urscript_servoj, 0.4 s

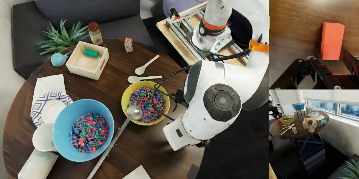R joints 19 19 23 -116 -12 135 7, 452 394 22, 0 1 -100, -65 76 1, 47. Camera 654 431 676, -21 -40 -89, -88 47 -1
servoj([0.3259, 0.3401, 0.4040, -2.0247, -0.2048, 2.3541, 0.1289])
rq_move(118)

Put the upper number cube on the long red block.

servoj([0.3045, 0.2458, 0.4187, -2.0278, -0.1523, 2.2701, 0.0793])
rq_move(99)
